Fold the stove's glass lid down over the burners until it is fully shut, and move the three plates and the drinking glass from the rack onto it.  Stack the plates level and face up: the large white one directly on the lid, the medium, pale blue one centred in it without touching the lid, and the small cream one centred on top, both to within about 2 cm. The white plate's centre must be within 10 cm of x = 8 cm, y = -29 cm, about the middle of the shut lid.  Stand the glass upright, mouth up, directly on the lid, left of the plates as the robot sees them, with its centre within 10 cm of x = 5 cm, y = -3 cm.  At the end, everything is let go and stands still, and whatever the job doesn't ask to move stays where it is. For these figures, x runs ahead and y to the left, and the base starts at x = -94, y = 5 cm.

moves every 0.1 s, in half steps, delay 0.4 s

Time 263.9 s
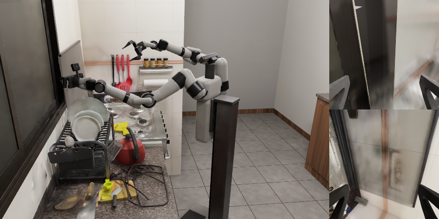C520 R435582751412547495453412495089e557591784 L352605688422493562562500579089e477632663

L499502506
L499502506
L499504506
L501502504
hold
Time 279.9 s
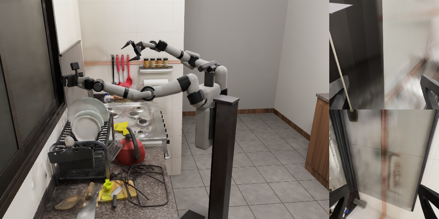C520 R433582748412547494453412494089e553598779 L351605695426493567568501574091e476623668

L505498516
L505496516500506503500
L507496517500508503500
L509498516500508500500
L509500516500508500500
R500504503 L511500515501510502500
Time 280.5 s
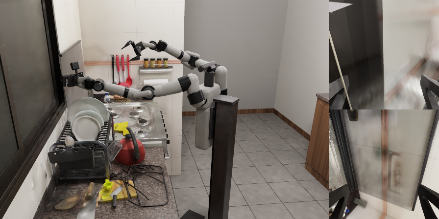C520 R433582749412547494453412494089e553598779 L351605695426494567568500574091e477622669

L511500515500512500500
L512500516500512500500
Re500502497 L512498516500510500500e500504500
R499498506e499508496 L512500516501510502500
R501506502 L513500515501510502500
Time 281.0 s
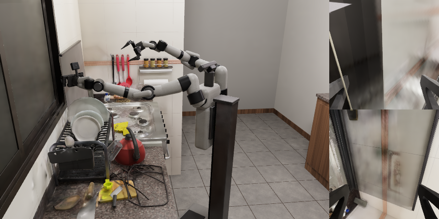C520 R433582749412547494453412494089e554598779 L352605695428494569569501573091e477621669

R503504493 L513500515501512502500
R501500494 L513500515500512500500
L513500515500512500500
L512500516502510499500
L512500516503510500500
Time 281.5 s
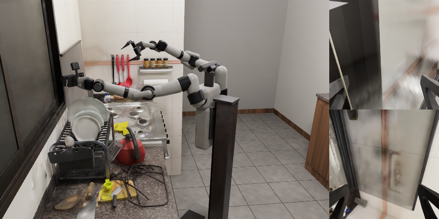C520 R433582749412547494453412494089e554598779 L353605695430494571571501571091e477622668

L511500515503510500500
L509500516500510500500
L509500516500508500500
Re500502497 L509498516500508500500
R500504503 L509500516501508502500
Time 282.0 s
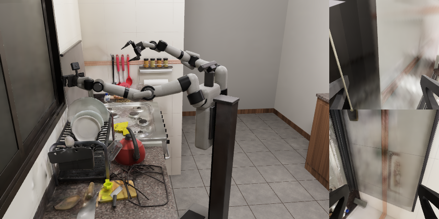C520 R433582749412547494453412494089e554598779 L353605695431494572573501569091e477622667

L507502517500508500500
L507500517500508500500
L507500517500506500500
R499500506 L507500517501506502500
R500504503 L506502515501506502500
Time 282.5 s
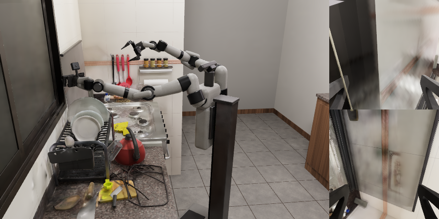C520 R433582749412547494453412494089e553598779 L354605695432494573573501568091e477622667

L506502515500506500500
L506502515500506500500
L506500515500506500500
L506500515500506500500
L509500516500508500500
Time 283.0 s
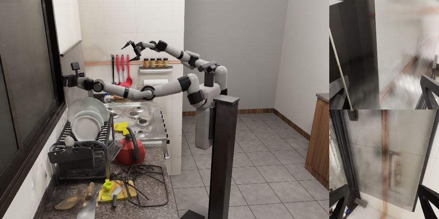C520 R433582749412547494453412494089e553598779 L354605695432494573573500568091e477621667

L511500515500510500500
L513500515500512500500
L515500514500514500500
L515500514500514500500
L515500514500512500500
R497502507 L515500514501512502500
R498506504 L515500514501514502500
L515500514500514500500
Re499502498 L516498516500514500500
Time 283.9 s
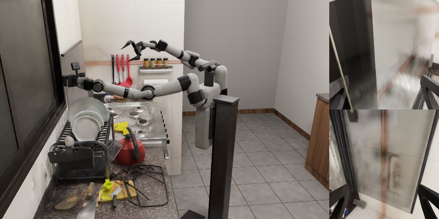C520 R434581748412547493453412493089e553598779 L355605695435494576576500565091e477621666

R497500507e499508496 L518500514500512500500
R498504504 L517500510500512500500
R502504496 L515502507500512500500
R502502489 L515500511501514502500
R500496497e498500497 L517498513501514502500
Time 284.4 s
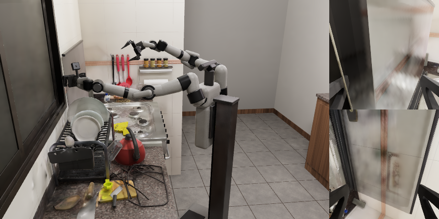C520 R433581749412547494454412493089e553597780 L357605694439494579579500561091e477620666

R497498507e499506496 L519496513501514502500
R499502506 L519498513500514500500
L519498513500514500500
L519498513501514502500
L519500513500514500500
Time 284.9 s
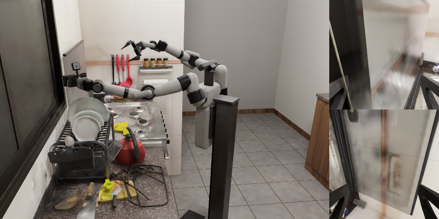C520 R433582748412547493453412494089e553598780 L358605694443494582582501558091e477620665

L521498512500514500500
L521496512500514500500
L521496512501514502500
L521498512503514500500
L523496511502516499500
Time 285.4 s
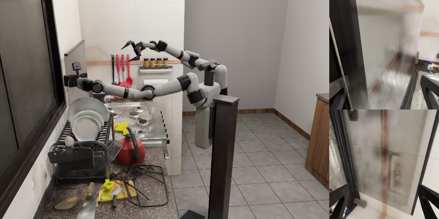C520 R433582749412547494453412494089e553598780 L361605694447494584585501553091e477620664

L523496511502516499500e503486498
L523496511500516500500
L521494505501514502500 B499499494
L514494500501508502500 B499499493
L511496505500508500500 B499499495
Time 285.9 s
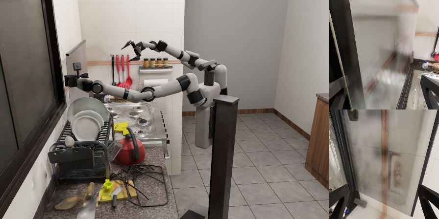C520 R433582749412547494453412494089e553598780 L363605694451494587587501549091e477622663

L510498507500508500500
L510498510500508500500
L511496512500508500500
L510498510500508500500
L511498512500508500500
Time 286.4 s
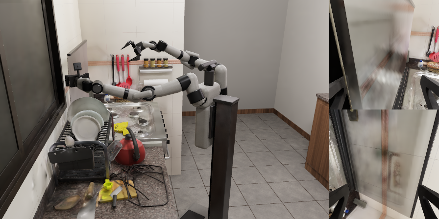C520 R433582749412547494453412494089e553598780 L364605694455494589589501545091e477621662

L511500512500508500500
L511498512501508502500
L510498510501508502500
L511498512500508500500
L509500513500508500500
L509500513500508500500
L511500512500508500500e494530502
L509500513500508500500e495530472
R500494500 L511496515501508502500e496520488
R498496504 L508500511497506500500
L509498516500506500500
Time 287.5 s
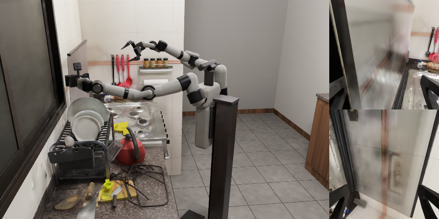C520 R433582749412547494453412494089e553598780 L364605694455494589589500545091e477620662

R500504500 L509498513500506500500
R499504498 L509496513500506500500
R500506500 L509498513500506500500
R499506498 L509498513500506500500
L509496513500506500500
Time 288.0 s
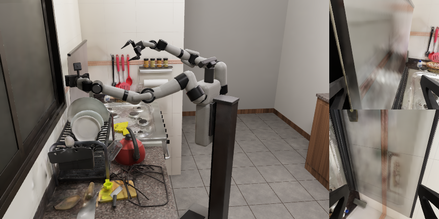C520 R433581749412547494453412494089e553595781 L365605694455494589589501545091e476624660

L509496513500506500500
L509496513500506500500
L509498513500506500500
L509498513502506499500
L509496513503508500500
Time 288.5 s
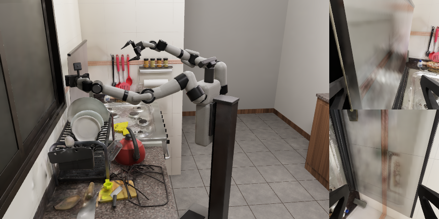C520 R433582749412547494453412494089e554595781 L365605694455494589589501545091e476625660

L509496513501508502500
L511496515501508502500
L508498514
L508498514
L508498514
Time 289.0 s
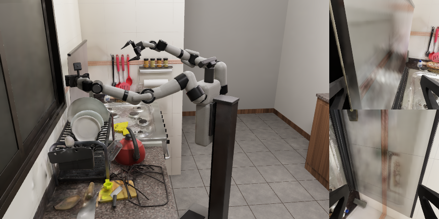C520 R433582749412547494453412494089e554595781 L365605694455494589589500545091e476625660

L508500514
L508500514e498510501
L508500514
R501496502e500500497 L508494514
R502490506e499506496 L508498514
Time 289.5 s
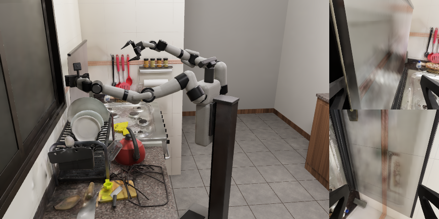C520 R433582749412547494453412494089e553595782 L365605694456493589590500544091e476623661

L508500514
R500502497 L508500514
R500502497 L508496514
L508496514
L508500514
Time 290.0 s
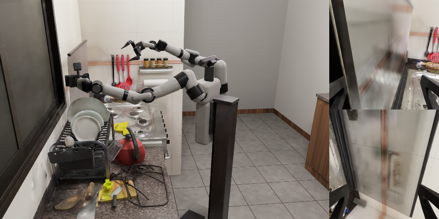C520 R433582749412547494453412494089e553595782 L365605694456494589590500544091e476624661

L508498514
L508498514
L508498514
L512498513
L515500514
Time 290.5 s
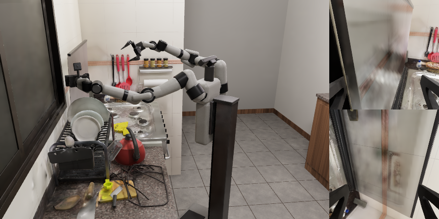C520 R433582749412547494453412494089e553595783 L365605694456494589590500544091e476624660

L516494515500506500500
L515498514500506500500
L518498514500508500500
L519494513500508500500
L518496514502508499500
L519494516501508502500
